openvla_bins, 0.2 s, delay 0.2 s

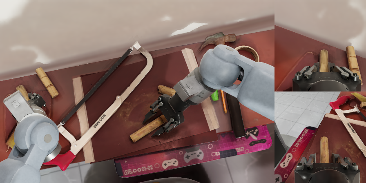R 36 106 986, -54 56 63, -55 -80 24, 43. L -336 17 1029, -37 -28 89, 81 -56 17, 23. Camera 1002, 0 -29 -96

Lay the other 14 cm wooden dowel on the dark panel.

131 125 123 129 130 133 110 132 125 119 131 131 136 30
